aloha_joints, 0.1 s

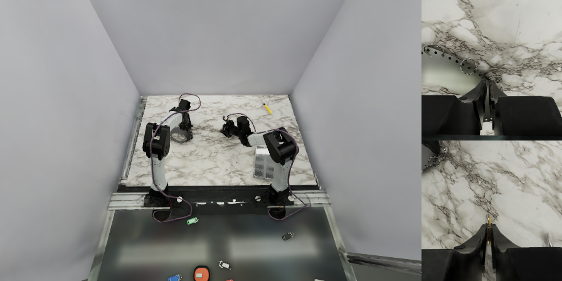R joints 25 114 55 35 -25 -12, 426 -29 50, 57 73 -37, 79 -61 1, 3. L joints -14 120 89 -35 -3 -27, 448 194 28, 40 -3 -91, 20 -97 12, 3. Camera -169 50 952, 50 -1 -87, -1 -100 0
[-0.253, 2.101, 1.551, -0.605, -0.061, -0.464, 0.03, 0.445, 1.988, 0.958, 0.613, -0.437, -0.208, 0.04]

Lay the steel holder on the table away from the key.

[-0.253, 2.102, 1.552, -0.604, -0.050, -0.470, 0.00, 0.445, 1.991, 0.960, 0.589, -0.438, -0.204, 0.00]
